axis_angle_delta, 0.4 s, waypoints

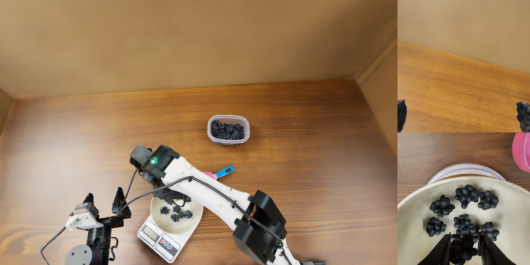R 251 65 128, -3 -4 -100, -7 -100 4, 20. L 246 259 195, 100 3 -8, 5 -97 25, 88. Camera 71 -4 865, 47 -2 -88, -7 -100 -1

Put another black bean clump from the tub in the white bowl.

right position: -1.3 0.2 -2.3; rotation: -0.13 0.05 -0.99 1.2; gripper: 1.8
left position: 0.0 0.0 0.1; rotation: -0.03 -0.76 -0.65 0.1
